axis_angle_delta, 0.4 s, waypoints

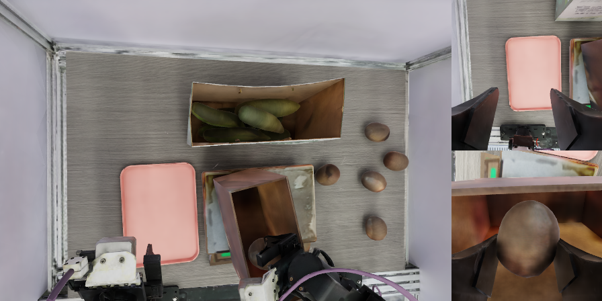R 223 13 285, -4 48 -88, 98 20 7, 60. L 285 289 380, 66 0 -75, 0 -100 0, 65. Camera 455 204 852, -1 -17 -99, 0 -99 17

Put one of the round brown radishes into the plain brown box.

right position: -0.2 -0.4 -1.4; rotation: -1.00 0.07 0.00 3.9; gripper: 7.3
left position: 0.0 0.0 0.0; gripper: 6.5
